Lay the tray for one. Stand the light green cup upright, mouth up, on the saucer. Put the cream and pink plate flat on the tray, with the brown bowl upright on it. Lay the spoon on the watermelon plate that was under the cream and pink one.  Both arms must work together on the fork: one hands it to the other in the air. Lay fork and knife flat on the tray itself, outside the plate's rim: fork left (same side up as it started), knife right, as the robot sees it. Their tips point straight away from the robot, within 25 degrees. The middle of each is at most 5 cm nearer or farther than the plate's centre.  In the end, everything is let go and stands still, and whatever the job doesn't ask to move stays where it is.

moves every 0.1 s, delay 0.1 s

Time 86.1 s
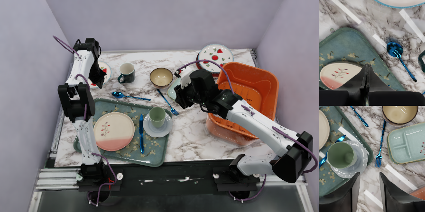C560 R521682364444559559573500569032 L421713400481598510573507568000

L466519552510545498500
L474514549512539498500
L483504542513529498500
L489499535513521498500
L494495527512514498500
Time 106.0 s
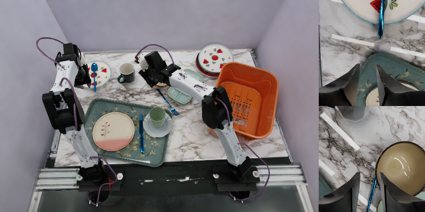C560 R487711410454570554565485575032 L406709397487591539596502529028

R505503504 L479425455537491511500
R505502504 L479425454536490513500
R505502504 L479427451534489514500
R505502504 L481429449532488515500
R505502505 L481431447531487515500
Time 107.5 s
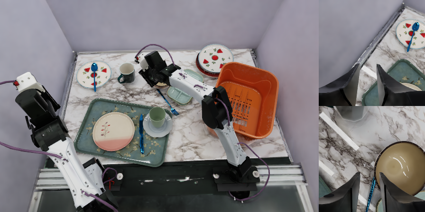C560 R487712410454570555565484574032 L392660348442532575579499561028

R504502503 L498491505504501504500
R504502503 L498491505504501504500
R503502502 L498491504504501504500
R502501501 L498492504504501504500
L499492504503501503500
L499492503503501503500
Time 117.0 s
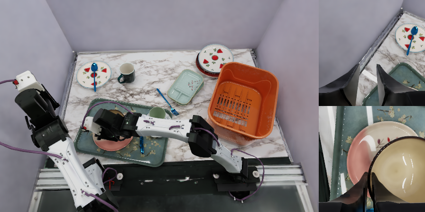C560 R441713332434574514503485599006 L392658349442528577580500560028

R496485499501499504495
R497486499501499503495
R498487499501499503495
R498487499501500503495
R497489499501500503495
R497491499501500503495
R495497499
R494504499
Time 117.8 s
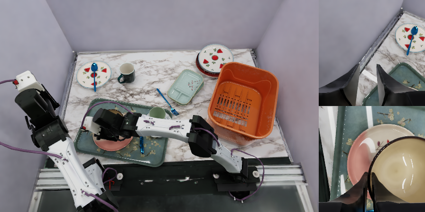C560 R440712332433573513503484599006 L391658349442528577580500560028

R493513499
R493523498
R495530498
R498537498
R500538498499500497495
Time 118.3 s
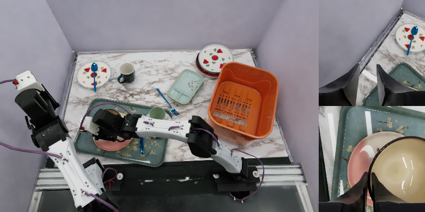C560 R437712332429569514503483598006 L391658349442528577580500560028

R501539499499500496495
R502537499499501496495
R502534499499501496495
R504534498498501496495
R505535498498501495495
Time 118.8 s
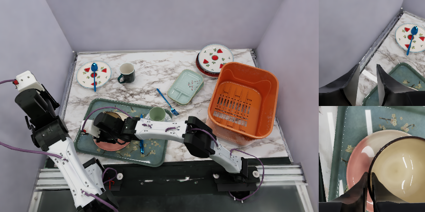C560 R437718332429569514503483598006 L391658349442528577580500560028

R506536497498501494495
R508537496497501493495
R509537496497501493495
R510537495496501493495
R509536495496501493495
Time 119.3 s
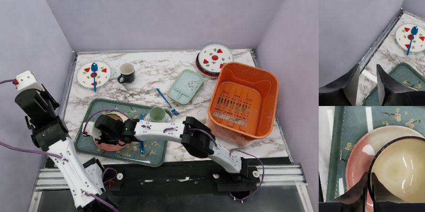C560 R438722332431571514502483599006 L391658349442528577580500560028

R510537495496501492495
R511538495496501492495
R512538494496501492495
R512538494496501492495
R512538494496501491495
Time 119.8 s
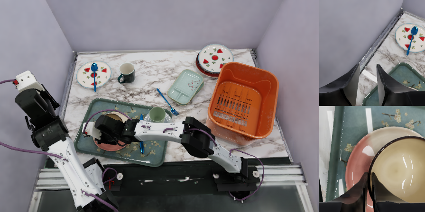C560 R437723332430570514503483599006 L391658349442528577580500560028

R513538494495501490527
R514538494495501490527
R514538494495501490523
R514539494495501490500
R514539494495501490500
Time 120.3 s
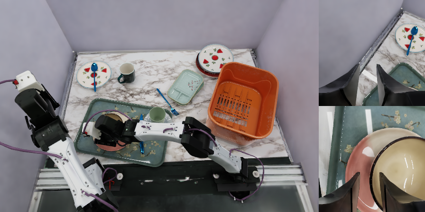C560 R437722332429569514503483598032 L391658349442528577580500560028

R514539494496501490500
R515539494495501490500
R515538494495501489500
R516537493495501489500
R516533493495501489500
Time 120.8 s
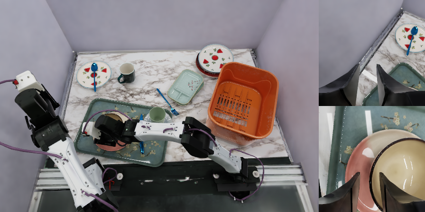C560 R436722332429569514503483598032 L391658349442528577580500560028

R516529492495501489500
R516521491495501489500
R516513490495501489500
R516501491495501490500
R517492491495502491500
R524484496494504491500
R530475501494506492500
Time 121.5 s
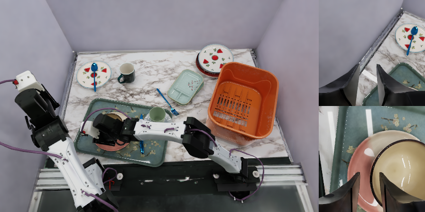C560 R437718331430570513502483599032 L391658349442528577580500560028

R540463509493509494500
R547454518492513497500
R558450529491517499500
R568457539489521499500
R577474544487524497495
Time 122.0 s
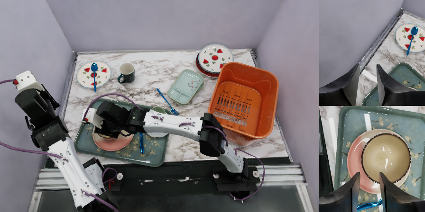C560 R447693338426565519513486598032 L391658349442528577580500560028

R579487544485525497495
R580504543484526497494
R580515542484527499500
R579529542484527501500
R574537543485528504500
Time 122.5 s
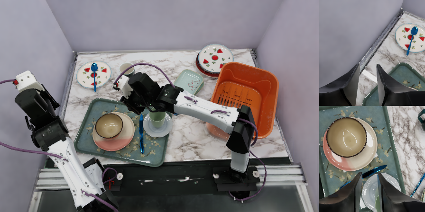C560 R472683356430563534540494592025 L391658349442528577580500560028

R567548542487527506500
R561557542488526508500
R556566539489524509500
R552570537490523510500
R545568533492521510500
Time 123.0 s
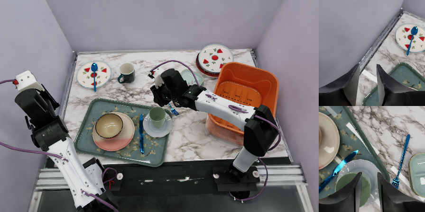C560 R499699374440562550567505574025 L391658349442528577580500560028

R538564528494519510500
R528556522495515510500
R523556518494513508500
R517552510492509505500
R514547504492507503500
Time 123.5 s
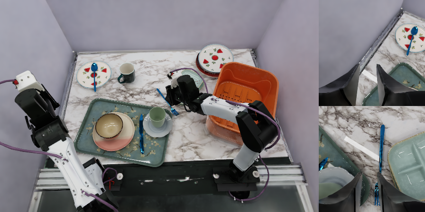C560 R511715386445555562580513559025 L391658349442528577580500560028

R510538498492504502500
R509534494491503500500
R509533492490503499500
R510534490489503498500
R511535489488503498500
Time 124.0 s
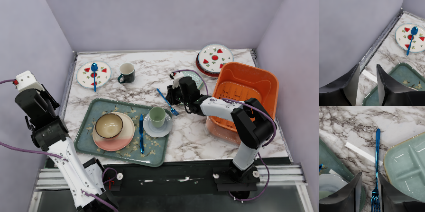C560 R511717389444551565580515558025 L391658349442528577580500560028

R511536489488503497500
R512537489488503497500
R512537488488502497500
R512537488488502497500
R512537488488502496500
R513537488488503496500
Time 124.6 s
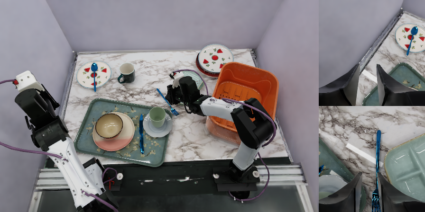C560 R511716389443550565580516558025 L391658349442528577580500560028

R513538488488503496500
R513538488488503496500
R512538488488503496500
R512538488487503496500
R512538488487502496500
R512538488487502496500
R512537488488503496500
R513537488488503496500
R513537488488503496500
R512537488488502496500
R512537488488502496500
R512537488488503496500
R513537488488503496500
R513537488488503496500
R512537488488502496500
R512537488488502496500
R512537488488503496500
R513537488488503496500
R513537488488503496500
R512537488488502496500
R512537488488502496500
R512537488488503496500
R513537488488503496500
R513537488488503496500
R512537488488502496500
R512537488488502496500
R512537488488503496500
R513537488488503496500
R513537488488503496500
R512537488488502496500
R513540488488503496494
R514543487488503495494
R514545487488503494500
R514547486488503494500
R515547487489503493500
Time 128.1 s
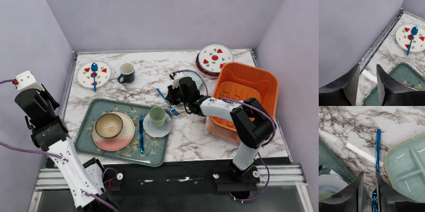C560 R511718389443551565580516558020 L391658349442528577580500560028

R515546487489503493500
R515546487490504493500
R515546487490503492500
R516545487490503492500
R515545487490503493500
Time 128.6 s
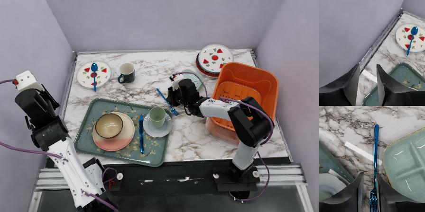C560 R512721388445552565581515557020 L391658349442528577580500560028

R515545487491503493500
R515545487491503493500
R514546487490503493500
R513545488491502494500
R513542487491502494500
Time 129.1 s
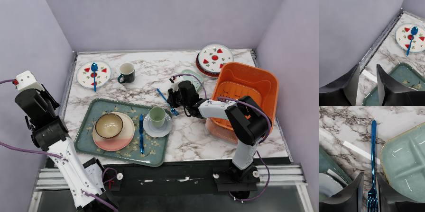C560 R513725388446553566582514556020 L391658349442528577580500560028

R513543487491502494500
R513542487490502494500
R513540487491502494500
R513542486490502494500
R514543486490502494500
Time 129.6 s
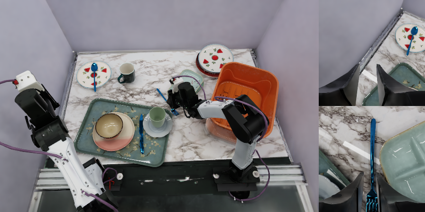C560 R513727389446553566582514556020 L391658349442528577580500560028

R513545486490502494500
R514547485490502494500
R514543485490502494500
R514542485490502494500
R513541486491502494500
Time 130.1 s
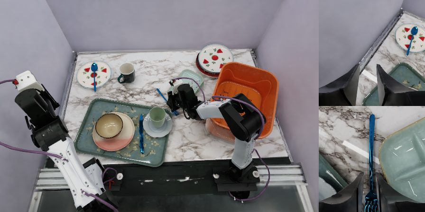C560 R513731389446553566582514556020 L391658349442528577580500560028

R514540486491502494500
R514543485490502494500
R514543484490502494500
R514541485490502494500
R514542484490502494500
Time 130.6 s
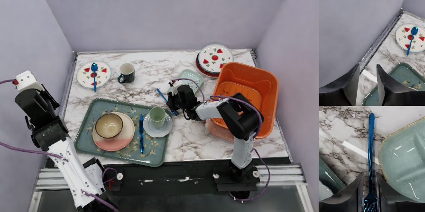C560 R512733389446553566582514556020 L391658349442528577580500560028

R515543484490502494500
R515541484490502494500
R515543484490502494500
R514543484490502494500
R514542484490502494500
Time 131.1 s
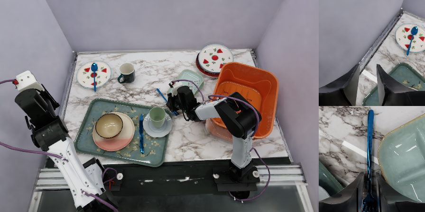C560 R512735389446552566582514556020 L391658349442528577580500560028

R515544483490502494500
R517548481489502493500
R500500500500500500500
R500500500500500500500
hold
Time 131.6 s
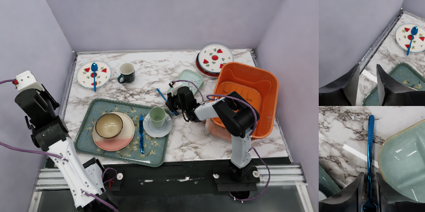C560 R511735391445549568582514556020 L391658349442528577580500560028

R502504498
R503507496497500499500
R503508495497500499500
R503508495496501499500
R503508495496501498500
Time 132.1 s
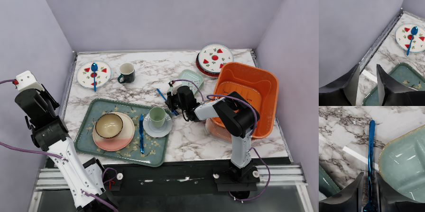C560 R511733392444547568581514557020 L391658349442528577580500560028

R504509495496501498500
R504509495496501498500
R504509494496501498500
R504509494496501498500
R506510491494501497500
R507510489492501496500
R508511486490501495500
R508513486490501494500
R509516484488501494500
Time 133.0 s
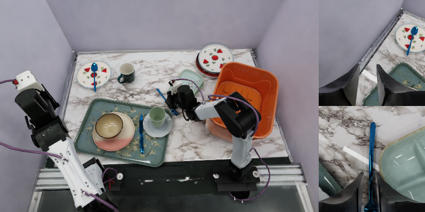C560 R511731392444547568581514557020 L391658349442528577580500560028

R510519482487502493500
R511519481486502492500
R510518483488502493500
R510517484488502494500
R510518485489502494500
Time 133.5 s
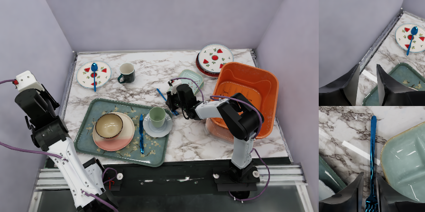C560 R511731389446553565581513556020 L391658349442528577580500560028

R510521486489502495500
R509522487491502496500
R508521488492502497500
R508523489492502497500
R508526489492502497500
R507526489492502497500
R508529489492502497500
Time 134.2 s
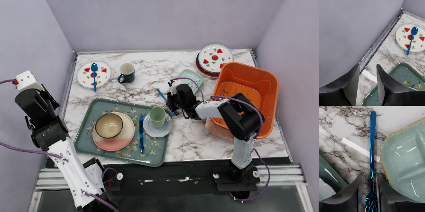C560 R512732388447555564582513556020 L391658349442528577580500560028

R508533488491502496500
R509534488491502496500
R509538487490502496500
R509539486490502496500
R509537486491502496500
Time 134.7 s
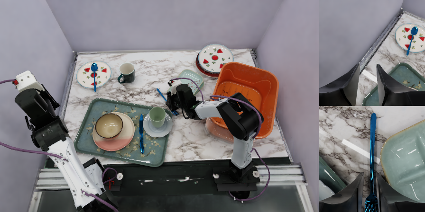C560 R511733389446554565582513556020 L391658349442528577580500560028

R510539485490502496500
R510540485490502496500
R511539484490502495500
R512539483489502495500
R512536483490502495500
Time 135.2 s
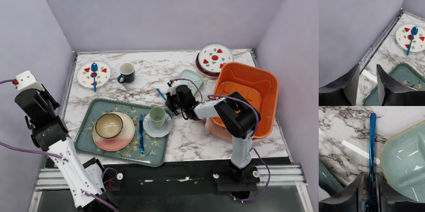C560 R511734390446553565582513556020 L391658349442528577580500560028

R512535483490502495500
R512535483489502495500
R512536482489502495500
R512536482489502495500
R512536482489502495500
R512536482489502495500
R512536482489502495500
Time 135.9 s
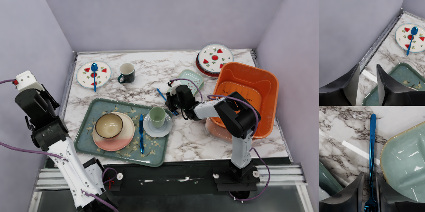C560 R511734390446553565581513556020 L391658349442528577580500560028

R512533484490502495500
R500500500500500500500
hold
hold
hold
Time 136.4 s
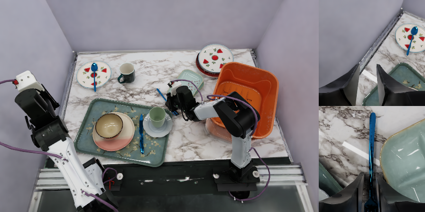C560 R511735390446552566582514556020 L391658349442528577580500560028

R501504500499500500491
R502506500499500500491
R502507500499500500483
R502508500499500500489
R502506500499500500494
R502504499499500499494
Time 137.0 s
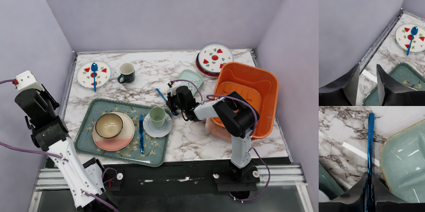C560 R511735390446551566582514556007 L391658349442528577580500560028

R503499498499500499494 L502501501499501500500
R502494497 L504502501498503501500
R502486496 L509506503495508503500
R502477495 L514509504491512504500
R501464495 L523515507486521506506
R499452496 L530520508482527508506
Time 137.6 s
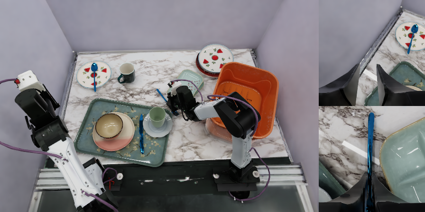C560 R511735389447554565582514556007 L392658349445529578582504557029

R495441499503498500495 L539524511479536511509
R492433502505496501495 L545526512477541513505
R488435501507490498495 L549528512478546514509
R486440498508484495495 L551529512479549514506
R481449493511475491495 L553530511482552514509
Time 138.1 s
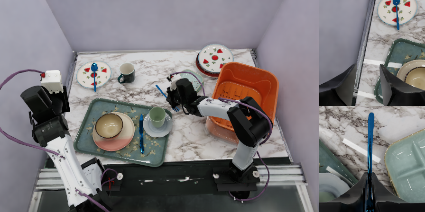C560 R510720388446555564580512559007 L404666353474544586596524517041

R477455489513468489495 L555529510485554513505
R472460486517460487495 L557529509490555512508
R468462484520455487495 L558528508493556511505
R465463483524451489495 L560528508498557508507
R463468482525449490495 L561531508500557506500
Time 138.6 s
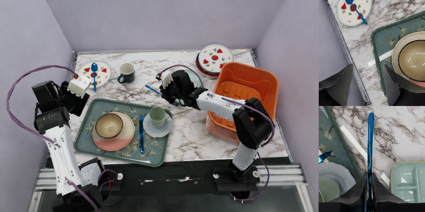C560 R502709385433556548553493584007 L420676358517557580582537457052

R460472481525450492495 L561533507502555503500
R457475480524451493495 L561535505504552500500
R456475478522456496495 L559534504504546498500
R457474477519460498495 L555531503505540496500
R462474479515467500495 L548524504505531495500
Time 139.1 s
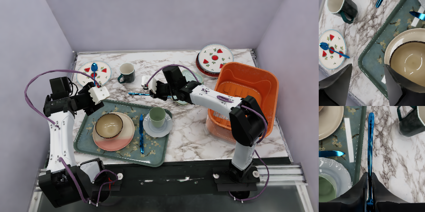C560 R488702379419555521502467594007 L438687364555558560542542420055

R467476482512473502495 L541520505505523495500
R476480486508481502495 L532515503503515495500
R482483488504487502495 L526513502502510495500
R488486492502491502495 L519510499500506495500
R492486494502494503495 L515509497498505495500
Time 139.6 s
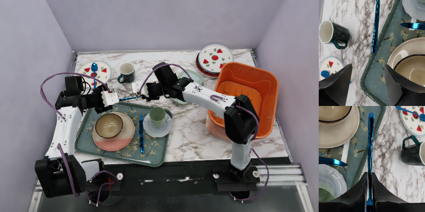C560 R478697375417555507479458588007 L448693368567555550524548416055

R495487496502495503495 L512509494496503495500
R495487497502496503495 L511509493495503494500
R495488497501496503495 L510509491494503494500
R495488497501496503495 L510510490494503495500
R495487497501496503495 L510511489494503495500
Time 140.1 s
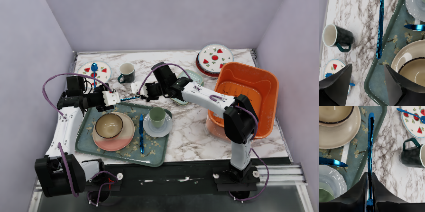C560 R477697374417555506478458588007 L449692370567553551523551417055

R495487497501496504495 L510510489494503495500
R495487497502496504495 L510510489494503495500
R495486497502496504495 L510510489494503495500
R495486497502496504495 L510510489494503495500
R495486497502496504495 L510510489494503495500
R495487497502496504495 L510510489494503495500
R495486497502496504495 L510510489494503495500
R495487498502496504495 L509508490494502495500
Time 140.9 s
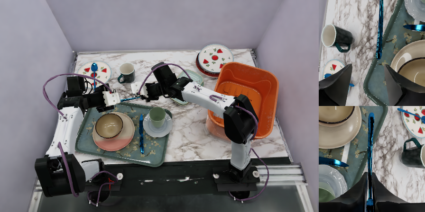C560 R477697374417555505478458588007 L450693369568553550523550416055

R495487498502497503495 L507505493495502496500
R495487499502497503495 L504502495497501497500
R496487499502497503495 L503502496497501498500
R496487499502497503495 L502502496497500498500
R496487499502497503495 L502503496497500499500
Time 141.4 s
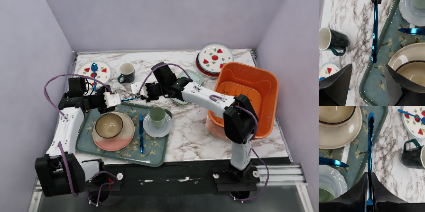C560 R477697374417555505477458588007 L451694368570552548523547415055

R496487499501497503495 L502503496
R496487499501498503495 L502503496
R496489499501498503495 L501503497
R498492499 L500503497
R498493499 L500502497
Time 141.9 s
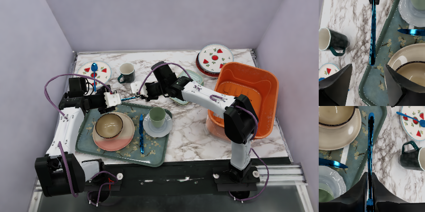C560 R477696374416554504477457587007 L452694368571552548523547415055

R498493499 L500502497
R498493499 L500503497
R498493499 L501503497
R498493499 L502504498498501499500
R498493499 L504507499498502498500
R498493499 L507509500498503498500
R498493499 L510512502499504498500
R498493500 L512512504500505498500
R498493500 L511510505501505497500
R499494501 L510508506501504497500
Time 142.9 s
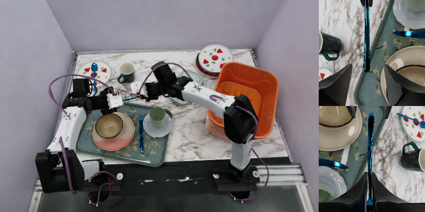C560 R476696373416553503476457587007 L455699368573553543520544412055

R499494501 L507505505502503498500
R499495501 L505502505502503498500
R500495501 L503499503
R500495501 L502499503
R500495501 L501498502502501500460
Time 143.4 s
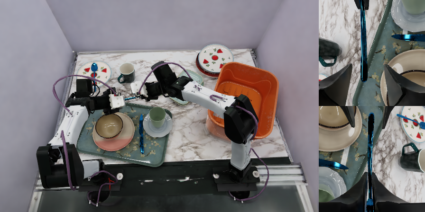C560 R476695373415553503476457587007 L457701369576551541519543412055

R500495501 L501498502502501500460
R500495501 L501498502501501500460
R500495502 L501499501501501500483
R499495503 L501499500500501500489
R499494503 L501499500500501500493
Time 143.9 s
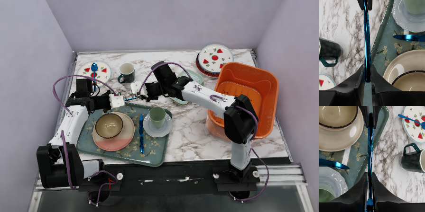C560 R476696373415553502475458587007 L457701369576551541519544412008

R499494503 L501499500500501500493
R499494503 L501499500500501500493
R499494503
R499494503
R499495503
R499495503
R499495503
R499494503
R499494503
R499494503
R499494503
R499495502
R499495502
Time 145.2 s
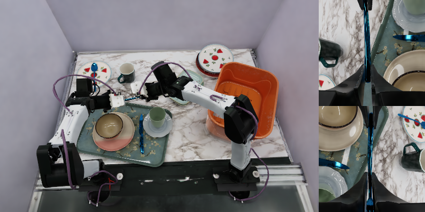C560 R476696373416554502475458587007 L457701369576551541518544412008

R499495503
R499495502
R499495502
R499495502
R499495502
R499495502
R499495502
R499496502
R499496502
R499496502
R499496502
R499496502
R499496502
R499496502
R499496502502500501529
R499496502502500501529
R499496502502500501525
R502502499 L497498503
R503503498 L497498503
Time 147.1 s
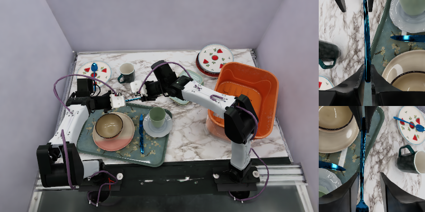C560 R475694374414552503476455586035 L458701368576551539517543411008

R503503498 L497498503
R503503498 L498498503
R504502498 L498498503
R505501498 L498498503
R509497498 L499498503
R513494498 L499498503
R519489496498501499500 L496497501501498499493
R524485494497502498500 L492497499500496500493
R529484493494506497500 L482496493497490500493
R534489491490509496500 L474495487494485500493
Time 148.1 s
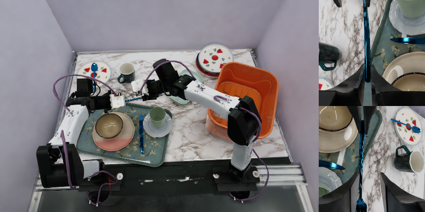C560 R477688373413550505477452585035 L458700368578550539517543411008

R534503485483516492500 L462494479490477499493
R533517481476522490500 L455498472486471498493
R531529477469530489500 L446508463481464496493
R530537474465535489500 L440518458477458495493
R526540469463539491500 L438531455475454493493
